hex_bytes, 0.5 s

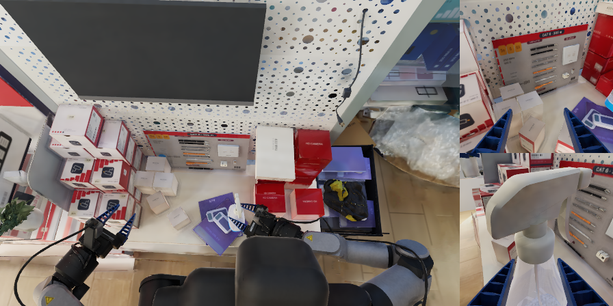R 19 979 205, -86 26 44, 46 -1 89, 50. L -336 880 183, 46 26 85, 88 -1 -47, 59. Camera 1200, 0 91 41, 100 0 0

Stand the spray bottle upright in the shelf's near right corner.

76071557393081B7DBEA4800800800800800800679
